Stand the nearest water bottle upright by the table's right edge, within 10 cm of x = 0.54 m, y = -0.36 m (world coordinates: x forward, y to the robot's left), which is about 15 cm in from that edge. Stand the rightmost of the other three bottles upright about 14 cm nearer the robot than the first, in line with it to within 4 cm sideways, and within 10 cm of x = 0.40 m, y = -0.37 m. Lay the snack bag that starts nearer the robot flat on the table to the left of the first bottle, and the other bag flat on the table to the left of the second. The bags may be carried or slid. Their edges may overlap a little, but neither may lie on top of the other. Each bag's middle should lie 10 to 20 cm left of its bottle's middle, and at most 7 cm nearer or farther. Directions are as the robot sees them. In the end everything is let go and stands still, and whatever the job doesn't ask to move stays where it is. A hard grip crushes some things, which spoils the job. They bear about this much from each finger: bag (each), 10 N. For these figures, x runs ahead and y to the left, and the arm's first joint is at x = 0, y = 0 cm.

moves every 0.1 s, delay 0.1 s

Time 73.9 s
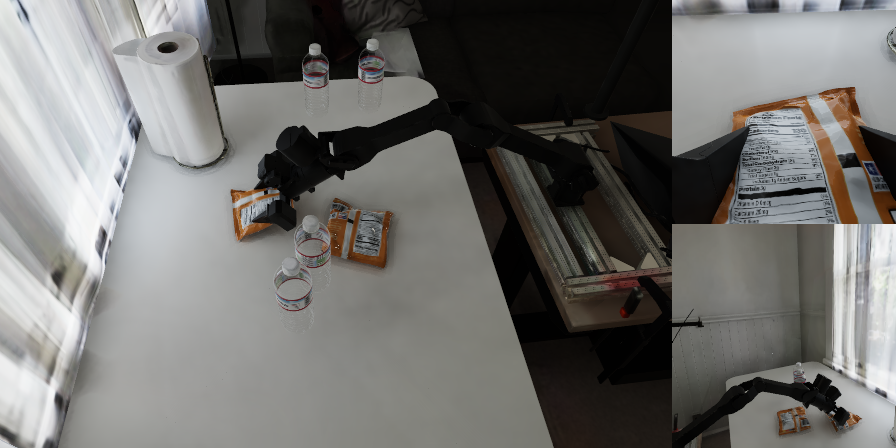C551 R453703424420559495494500600086

R501504500
R501504500
R504505505500501498500
R507505510500501496500
R508504513500502495500
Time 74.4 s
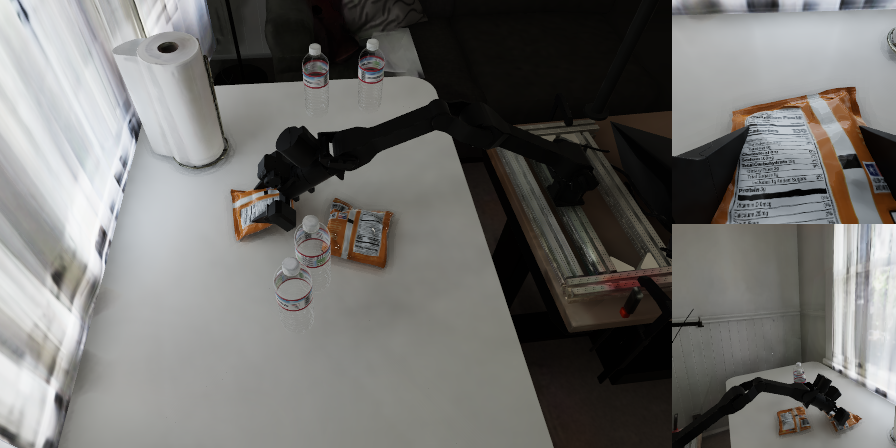C551 R453703425420560495494500600086

R506505514500502495500
R506505515500502496500
R507505515500502496500
R508504515501503496500
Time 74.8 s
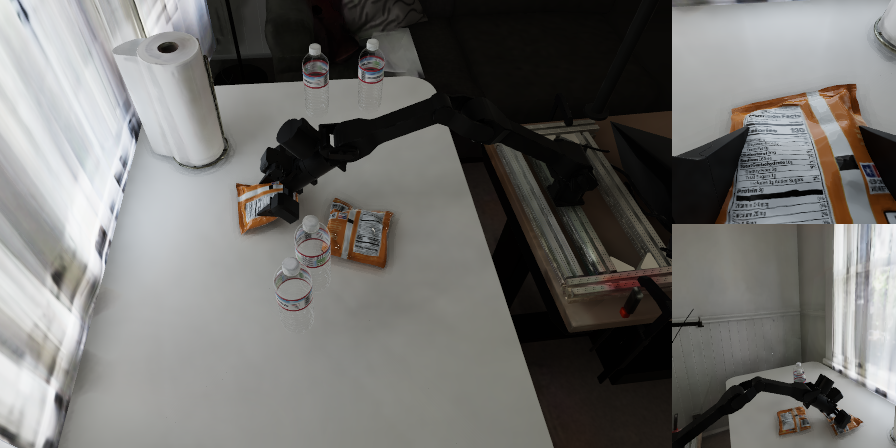C551 R456703430423564497496501600086

R508505514501503496500
R509504514500502496500
R510505515500502495500
R510505514500502495500
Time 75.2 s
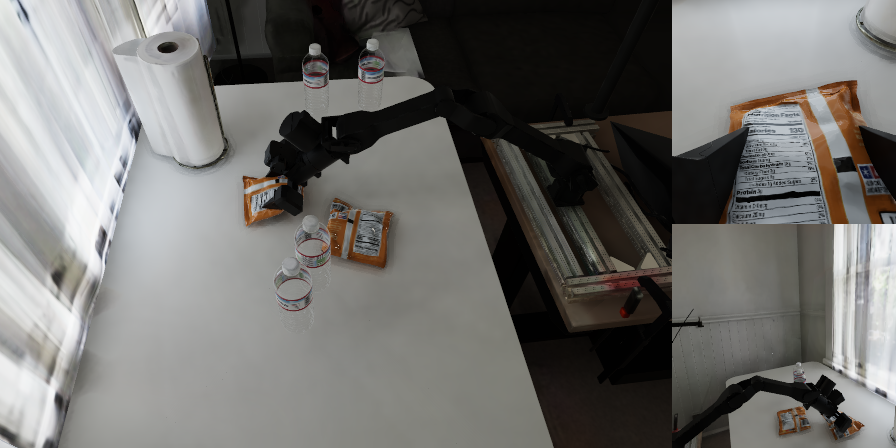C551 R459703435426567499499501600086

R509504514500502496500
R509504515500503496500
R510504514500503496500
R510504514500502496500
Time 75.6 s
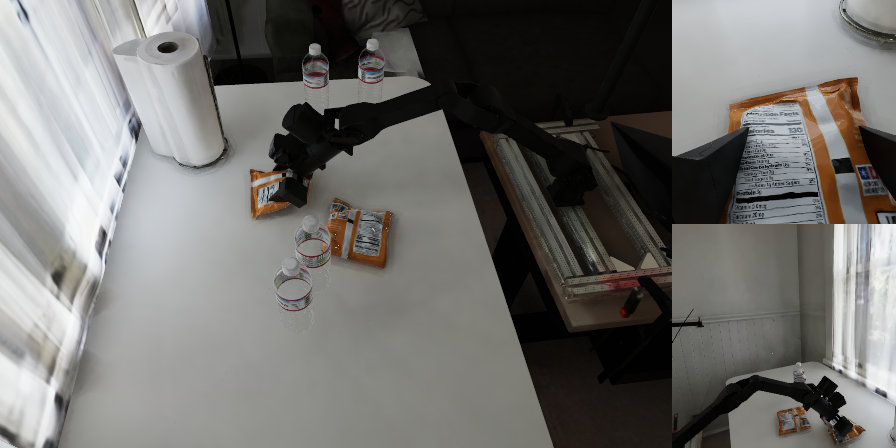C551 R462703441430571501503501600086

R509504514500502496500
R509505514500502495500
R510504513500502495500
R511503513500502496500
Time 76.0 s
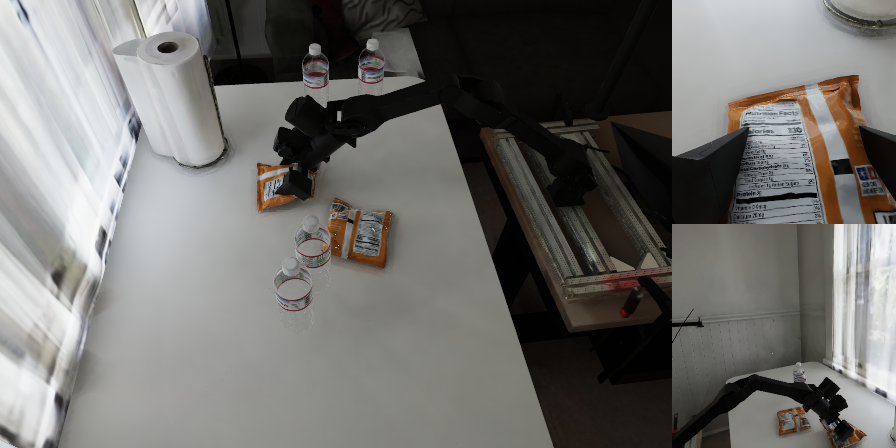C551 R466703445433575503505501600086

R511504513500502496500
R511504512500502496500
R511503513500503496500
R511503512500502496500
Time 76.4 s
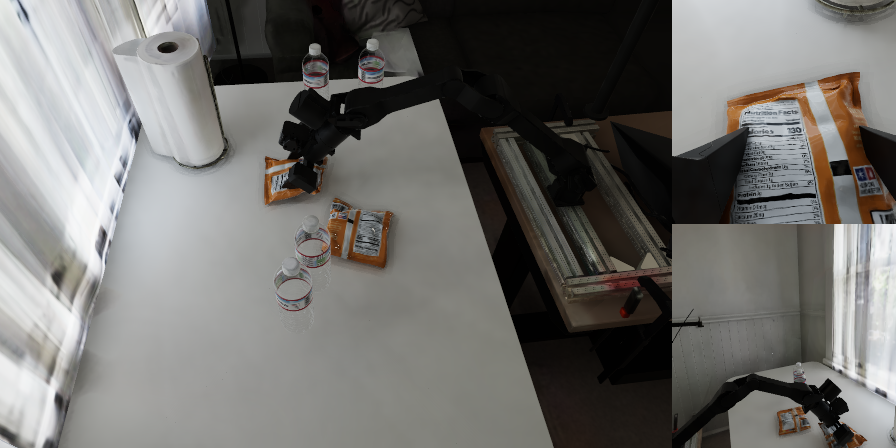C551 R470703450437577505508501600086

R511504512500502496500
R511503512500502496500
R511503511500502497500
R512504512500502497500
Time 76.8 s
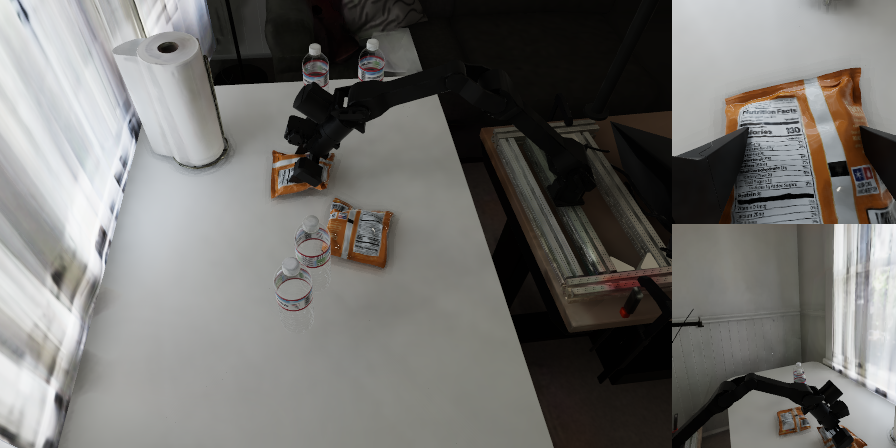C551 R474704454440580506511501599086

R513502512500503497500
R512502512500503498500
R513503512500503498500
R512502511500502498500
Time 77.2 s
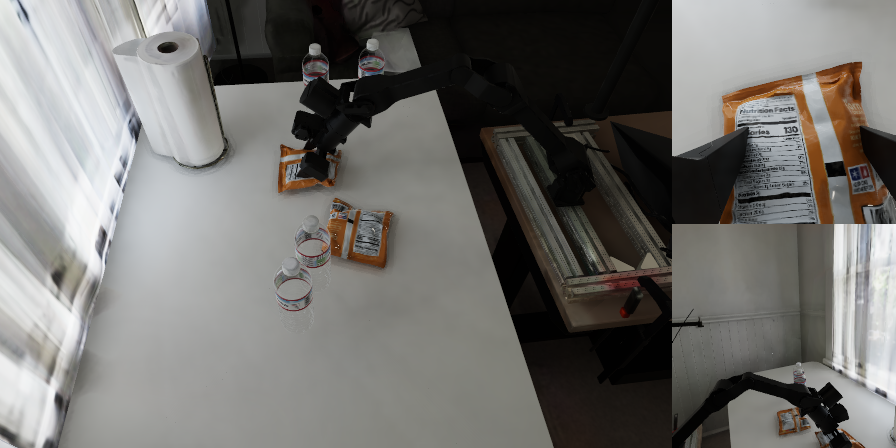C551 R478704459442581508514500599086

R511503511499502497500
R512502511
R512502510500502499500
R513503510
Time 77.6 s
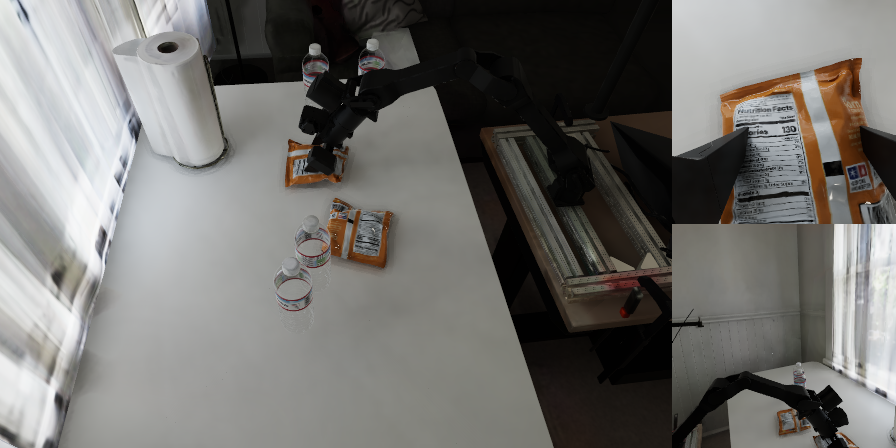C551 R483704463444583509517501599086

R513502509500502500500
R513502510500503500500
R513502509
R513502510500502499500
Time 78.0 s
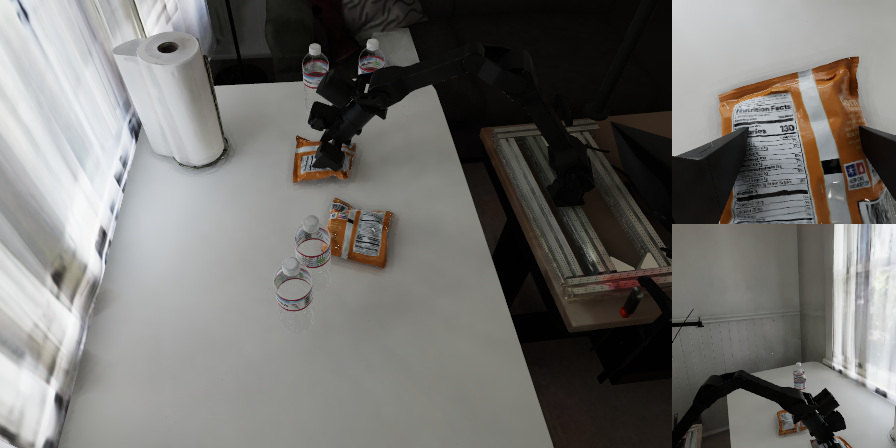C551 R488704466444582511520501598086

R513502509500502499500
R513502509
R513502508500502500500
R514503509500503499500
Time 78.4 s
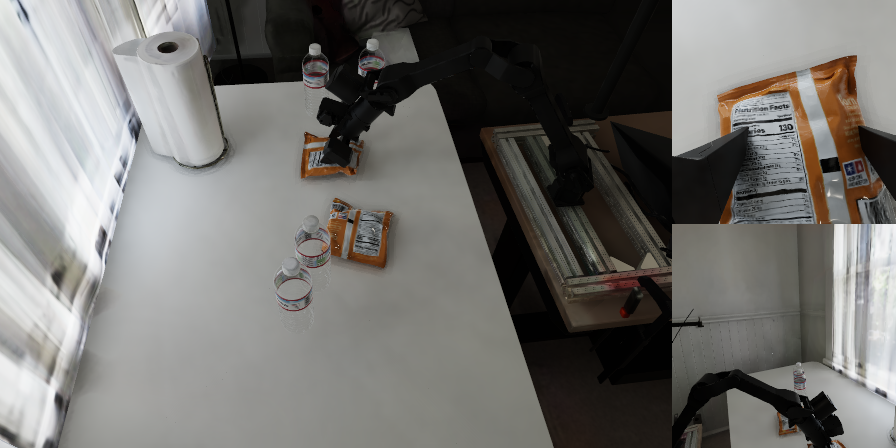C551 R492704470445582512522501598086

R514502509
R514502509500502499500
R514502508500502500500
R514502508500502500500
